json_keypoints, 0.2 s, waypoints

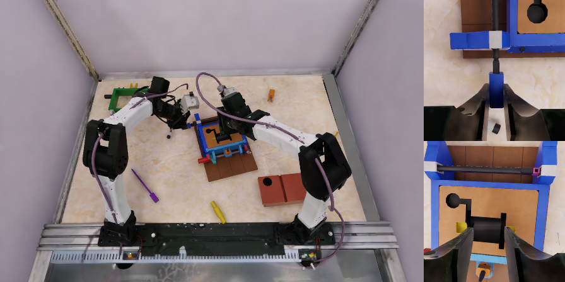R 379 -46 111, 62 29 -73, 30 -95 -12, 36. L 416 113 75, 17 -66 -73, -97 -25 0, 16. Camera -159 -17 945, 49 3 -87, 0 -100 -3
{"right": {"points": [304.2, -81.2, 198.5, 370.6, -19.9, 114.7, 387.3, -73.0, 107.9]}, "left": {"points": [395.3, 192.5, 163.3, 398.2, 108.8, 75.5, 432.9, 117.8, 75.4]}}

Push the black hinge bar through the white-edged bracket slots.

{"right": {"points": [304.2, -81.1, 198.6, 370.6, -19.7, 114.9, 387.4, -73.1, 108.0]}, "left": {"points": [398.8, 182.7, 162.0, 409.8, 99.8, 75.4, 429.1, 104.8, 75.4]}}
